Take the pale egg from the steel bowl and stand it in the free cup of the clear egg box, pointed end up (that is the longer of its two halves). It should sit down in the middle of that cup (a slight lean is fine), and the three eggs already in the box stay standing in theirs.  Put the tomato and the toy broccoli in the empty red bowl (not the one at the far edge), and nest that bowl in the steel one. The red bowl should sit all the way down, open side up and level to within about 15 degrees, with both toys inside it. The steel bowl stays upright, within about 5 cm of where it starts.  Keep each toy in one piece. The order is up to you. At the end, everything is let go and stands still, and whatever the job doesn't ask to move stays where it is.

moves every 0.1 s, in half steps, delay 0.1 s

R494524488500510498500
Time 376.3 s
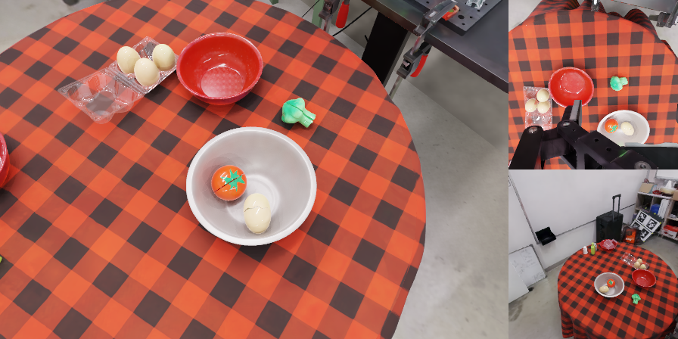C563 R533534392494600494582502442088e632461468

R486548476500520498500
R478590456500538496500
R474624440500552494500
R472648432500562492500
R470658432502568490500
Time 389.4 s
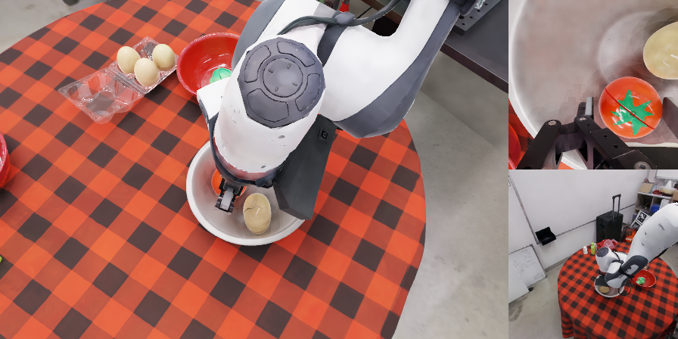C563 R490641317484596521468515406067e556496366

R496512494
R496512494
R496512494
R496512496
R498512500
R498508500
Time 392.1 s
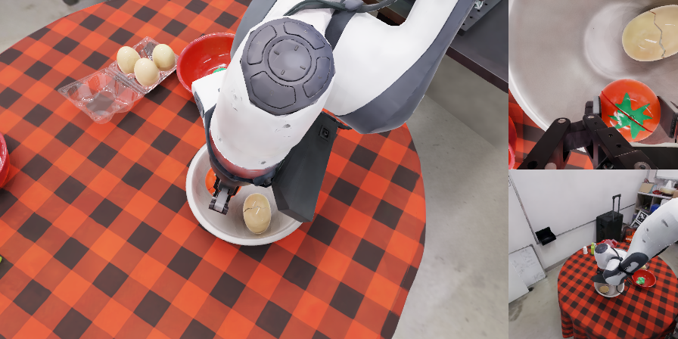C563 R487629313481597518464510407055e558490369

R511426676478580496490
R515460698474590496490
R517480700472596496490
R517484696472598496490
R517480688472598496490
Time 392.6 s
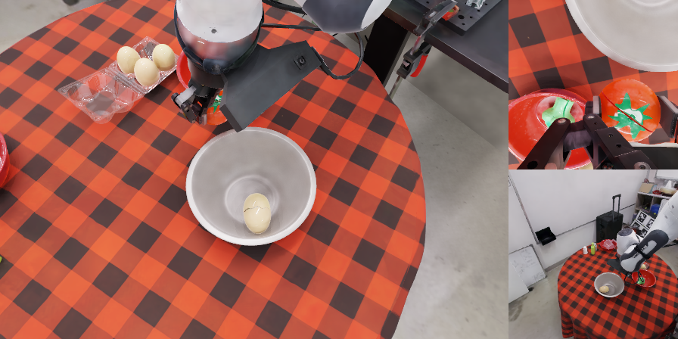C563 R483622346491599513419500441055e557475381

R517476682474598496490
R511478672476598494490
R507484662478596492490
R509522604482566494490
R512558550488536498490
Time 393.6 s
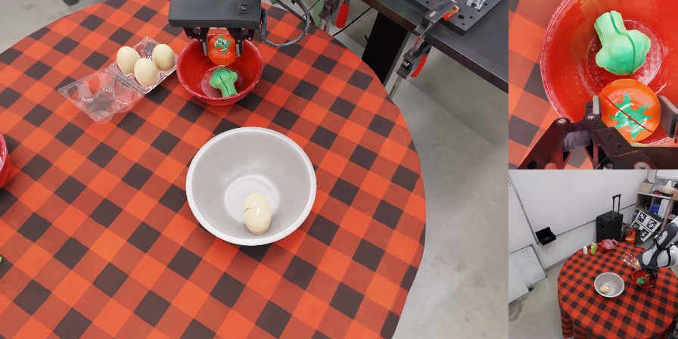C563 R484639382501600502400501506055e542477394

R494518498
R496502498
R496494496
R496492496
R496492496
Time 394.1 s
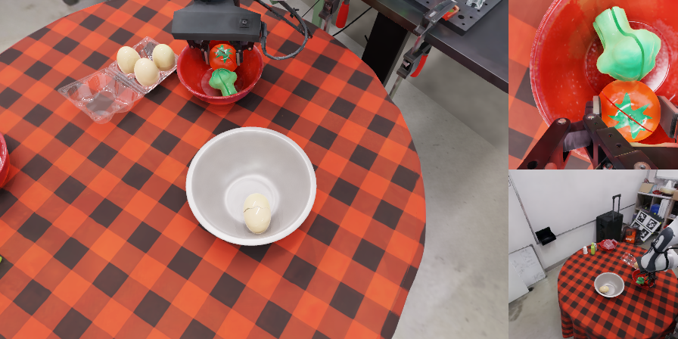C563 R484642382501600502400501506055e539481393

R496492496
R496492496
R498494498
R500494498
R502492498
R502492498
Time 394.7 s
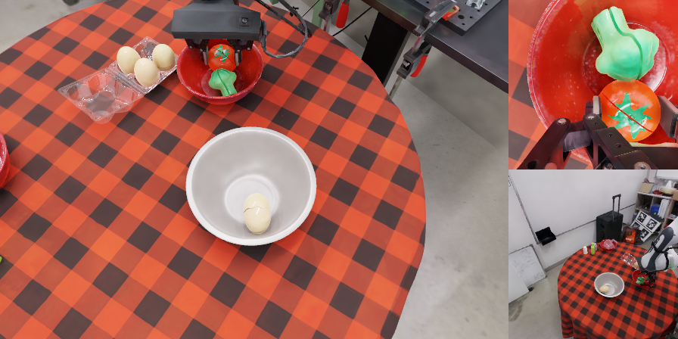C563 R483642382500600500400500505055e539480394

R502492498
R504494500
R506496502
R508498504
R508500504
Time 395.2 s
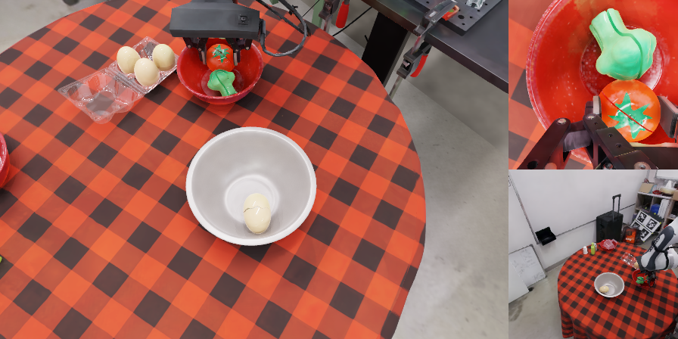C563 R483641381500600500400500505055e539480394

R508500504
R504500502
hold
hold
hold
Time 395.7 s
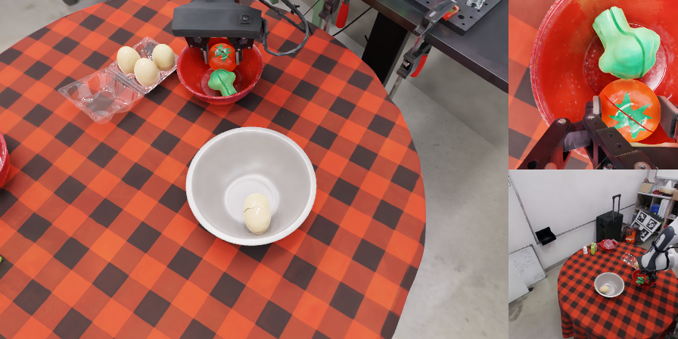C563 R484641382500600500400500505055e539480394

R500498500500500500514
R500498500500500500512
R500498500500500500512
R500498500500500500506
R502474500
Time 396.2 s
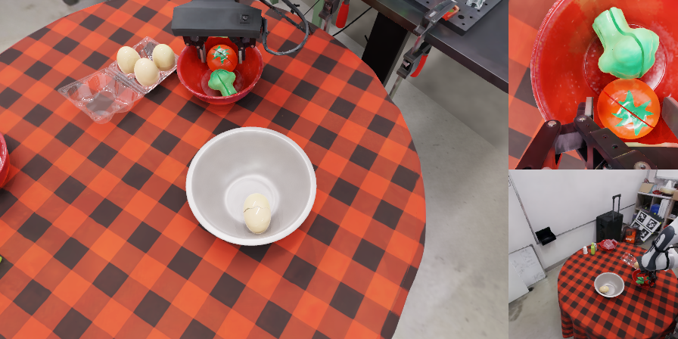C563 R484641382500600500400500505068e540478394

R502450500
R502404496
R504366494
R516376446504498494500
R529400402504498492500
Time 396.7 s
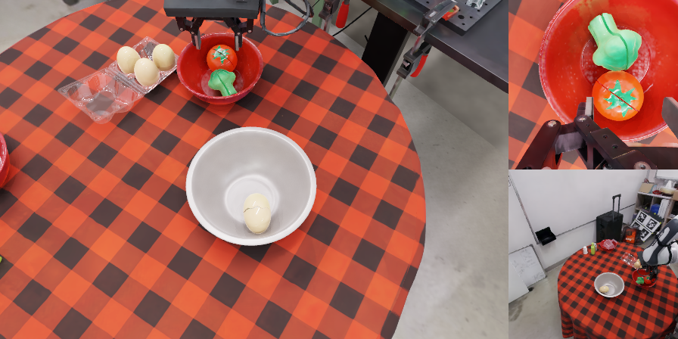C563 R482626380500600499400500503068e547472394

R537442364506498490500
R535480348508496490500
R523502344512496490495
R509512346512496492495
R499520346514496492494
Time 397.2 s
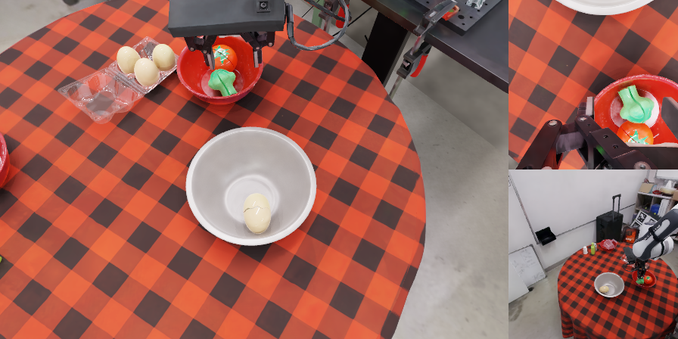C563 R493616351508600499400508499062e558467389

R495524344514496494500
R495528338514496494500
R497530334512496494500
R497532334512496494500
R497534336512496494500
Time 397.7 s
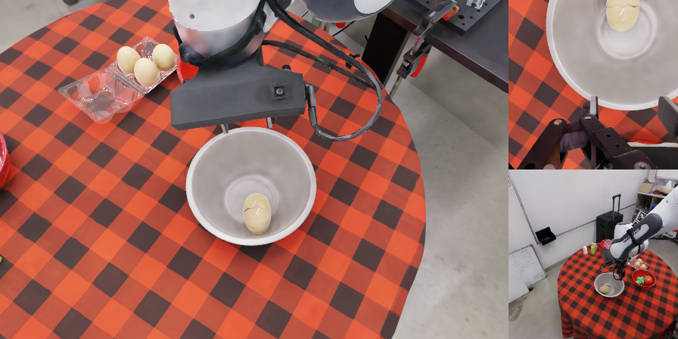C563 R498615320515599502401515494060e559476378

R489554368512498496500
R483574400512500498500
R480572448512502502500
R482562482510502504500
R484544496508502504500
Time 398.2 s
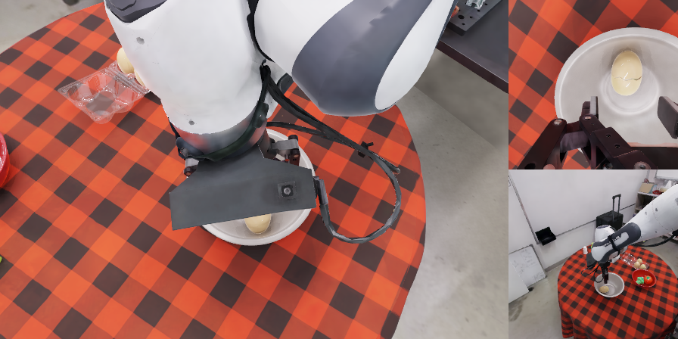C563 R500621304519598504402519492060e558487370

R486528496508504504500
R484520494506504504500
R484520494506504504500
R486522498506504504500
R486522498508504504500
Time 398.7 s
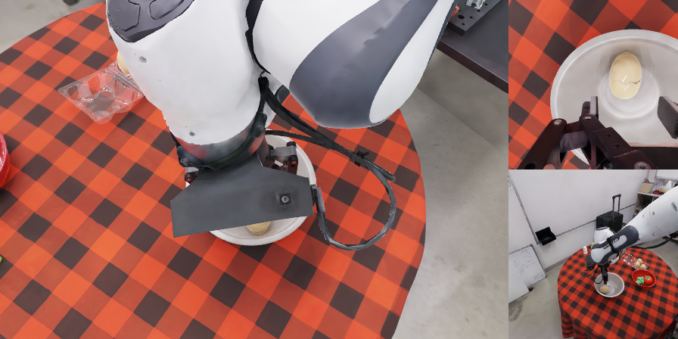C563 R499621303518598505402519492060e557489369

R488522500506502504500
R490516498
R492510500
R496502500
hold
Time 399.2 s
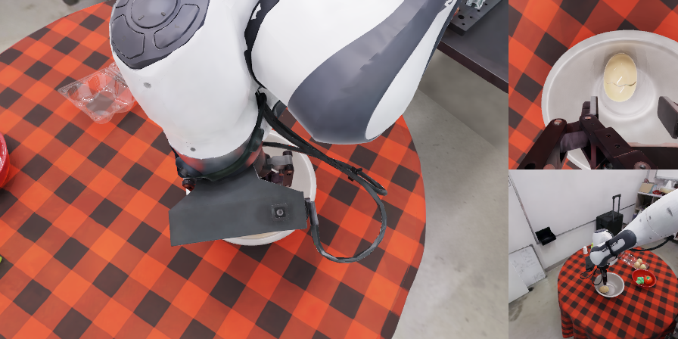C563 R498625303517598507402517494060e556492368

R500494502
R502496502
R502496502
R504496502
R504496502
R504496502
R504496502
R504496502
R502514502488502498500
R500532504476506498500
R506562504468506498500
R514586508468506498500
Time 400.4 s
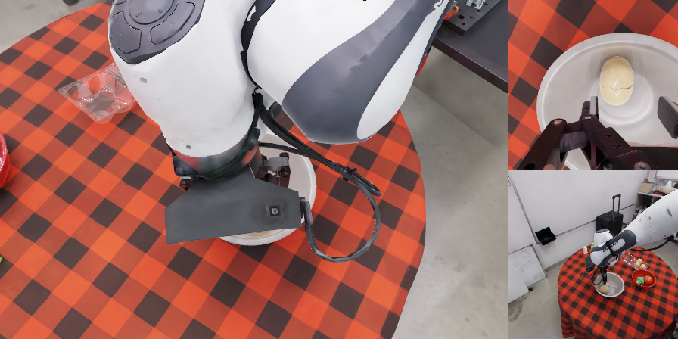C563 R497628303517598500402517495060e555493369

R516586506478504498500
R516582498486502500500
R512568490490500502500
R510558486492500502500
R506540490492500502500
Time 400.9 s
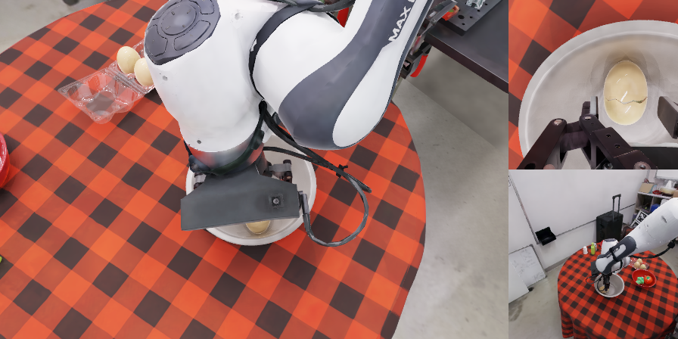C563 R501640305519598494402519495060e551496369

R502526496492500502500
R498516496492500502500
R496512496492500502500
R496512496494500502500
R496512498494500502500
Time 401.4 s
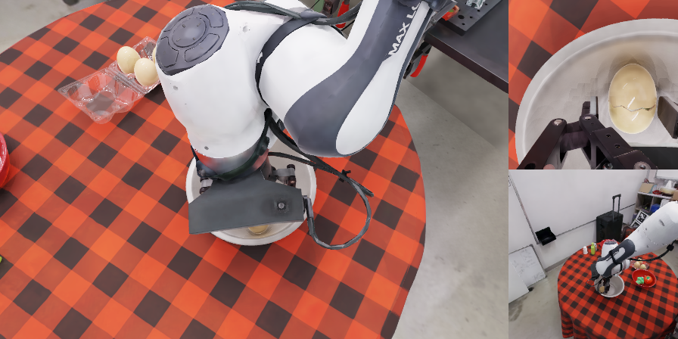C563 R502642305519598493402519495060e551498369

R498512498494500502500
R498512496494500502500
R498510498
R500508500
R500504502
hold
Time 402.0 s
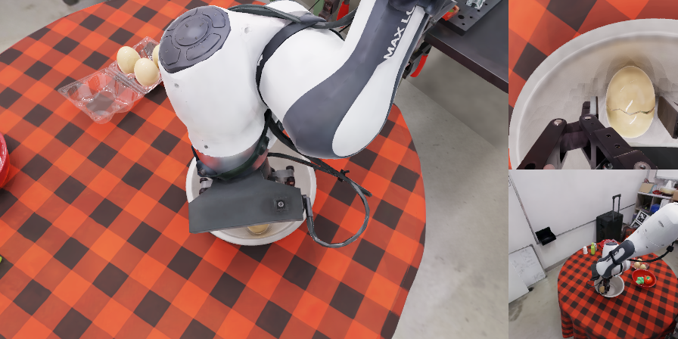C563 R501644304518598491402518495060e551499369

hold
hold
hold
R500498500500500500460
R500500500500500500460
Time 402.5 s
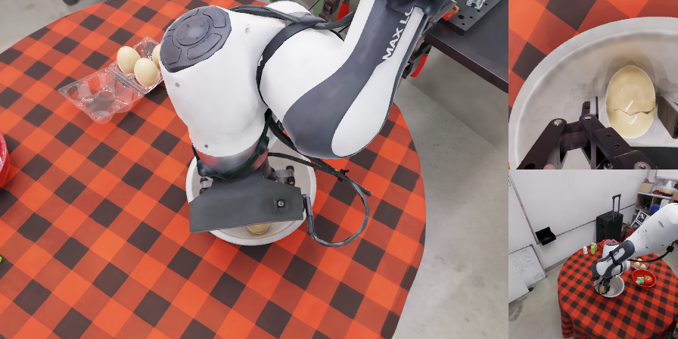C563 R501644304518598490402518494058e550499369

R500500500500500500460
R500500500500500500460
R500500500500500500460
R500500500500500500460
R496470502500500500460
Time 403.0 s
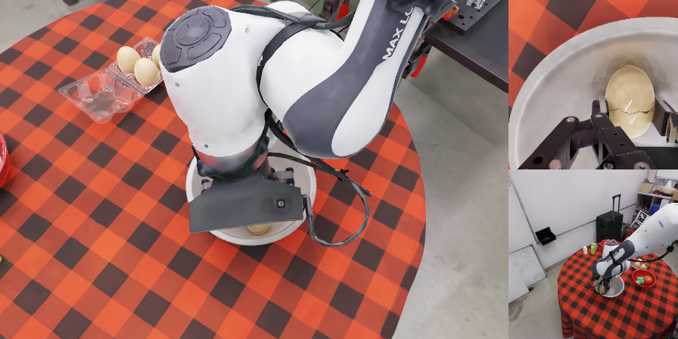C563 R501644304518598490402518494044e551498369

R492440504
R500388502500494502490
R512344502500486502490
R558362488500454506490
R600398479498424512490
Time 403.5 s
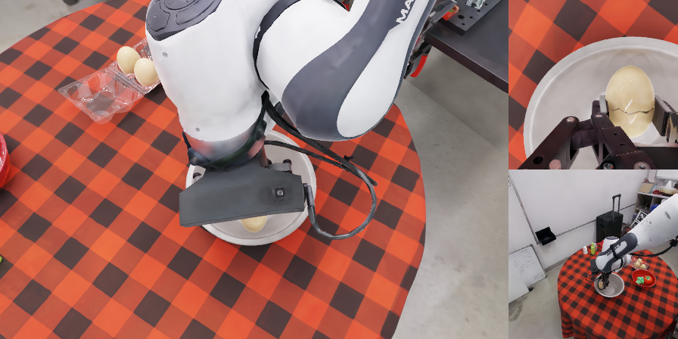C563 R500629300516598488402515487037e554491371

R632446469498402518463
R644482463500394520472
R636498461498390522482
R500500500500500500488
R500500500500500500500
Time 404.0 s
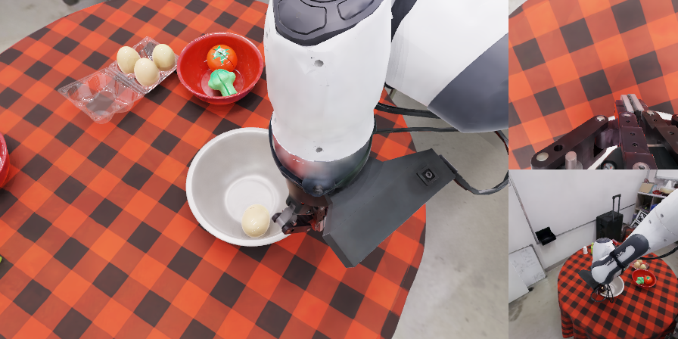C563 R525623291514599492422506437000e562482371

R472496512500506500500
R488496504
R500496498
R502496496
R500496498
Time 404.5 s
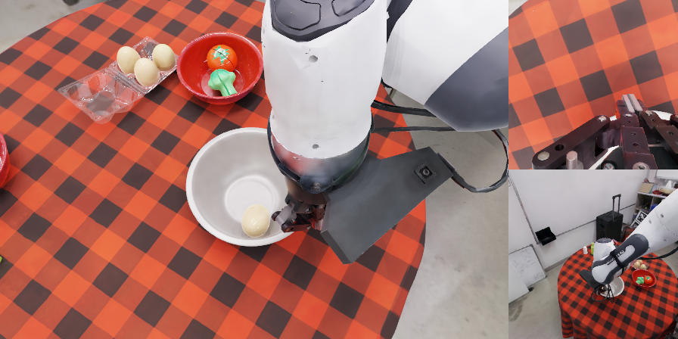C563 R521623292514599491420506440000e562482371

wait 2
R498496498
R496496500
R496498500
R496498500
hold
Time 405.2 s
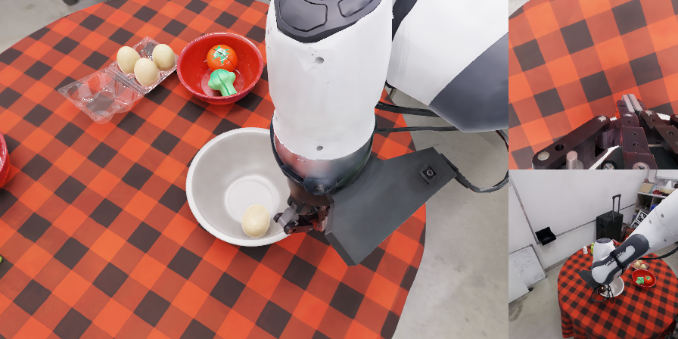C563 R521623292513599491421505439000e562482371

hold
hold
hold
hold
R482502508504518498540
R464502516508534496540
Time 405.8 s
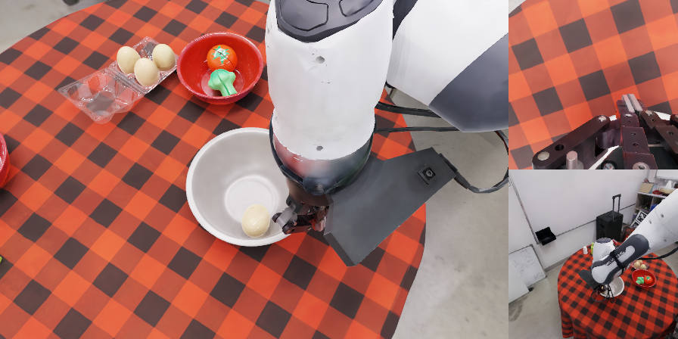C563 R520622292513599492420505440003e562482371

R442504524510550496540
R428506526510562496540
R422510524510570494540
R420516522508574494530
R428520516508568494522
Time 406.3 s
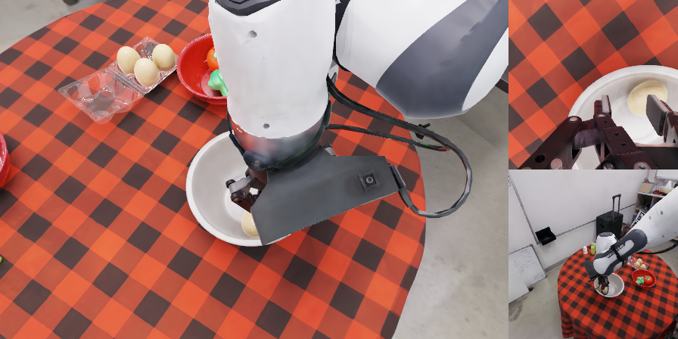C563 R507621299511599495404510475049e561482371

R434522512506562496513
R460520500504542496500
R482520492500524496500
R496518486498512496500
R502516486498506498500
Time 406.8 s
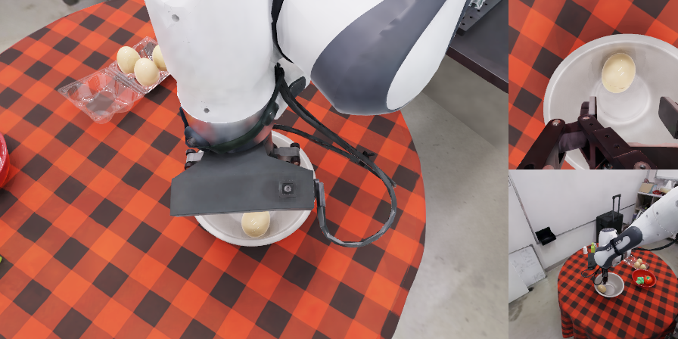C563 R498621302511599495401511501062e559485370

R502516488
R502514490
R500514492
R498510496
R496506498
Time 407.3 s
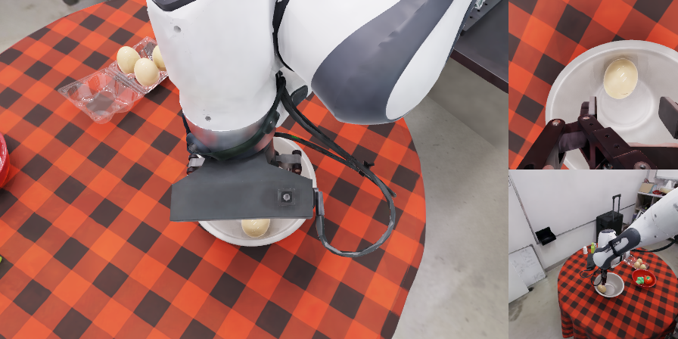C563 R499623301511599495401511503062e559486369

hold
hold
hold
hold
hold
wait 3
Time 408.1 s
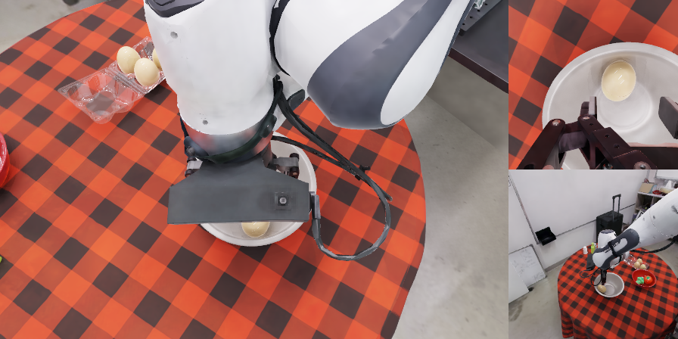C563 R498624300511599494401511503062e559487369

hold
hold
R498514500486502494500
R494528500472504488500
R494552504462506486493
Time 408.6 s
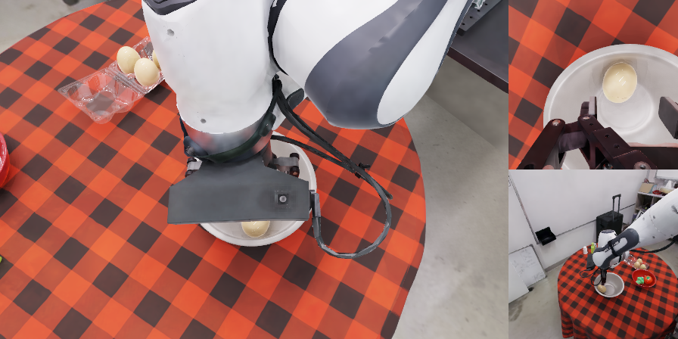C563 R499624299514598489401515502062e557488370

R492568510460508486493
R500574504472506492494
R506572494484504498500
R512558482494504502500
R512548474
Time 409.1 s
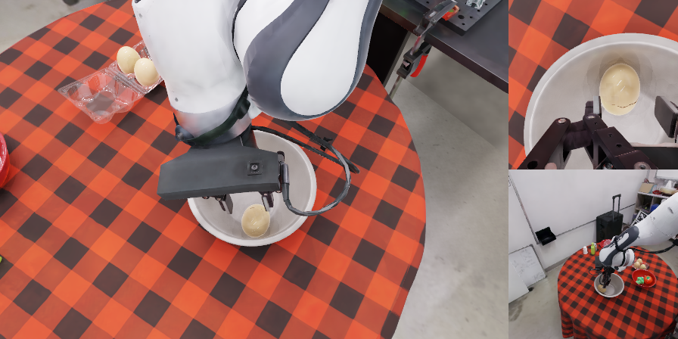C563 R499636302521594473403523502055e547493374

R506540472
R500536476
R498528486
R500520496
R500512498
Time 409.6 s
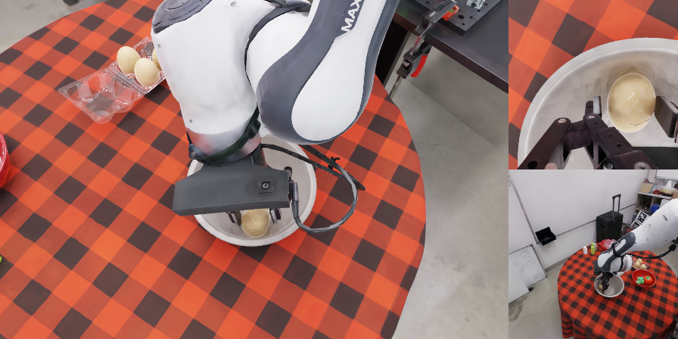C563 R501641299522594473403523502055e546497373

R498508496
R498506496
R498506498
R498506498
R498506498
R500506498
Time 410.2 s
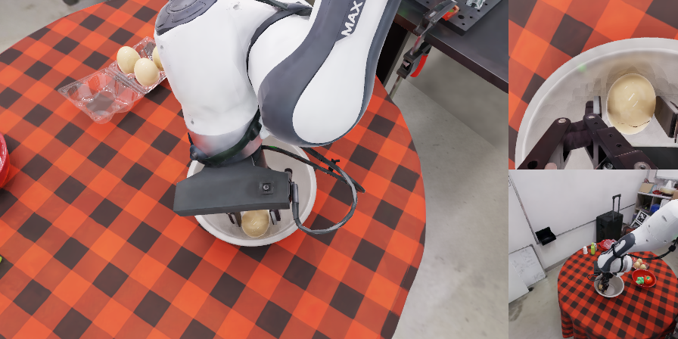C563 R501642299520594472402522502055e546497372

R500506502
R500502502
R500500504
hold
hold
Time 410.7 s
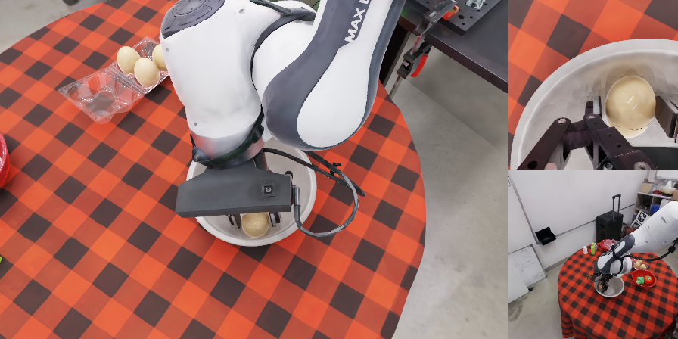C563 R501643299519594472402521503055e546498372

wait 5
R502496500
R502498500500500500460
R502498500500500500460
R502498500500500500460
R502498500500500500460
R502498500500500500460
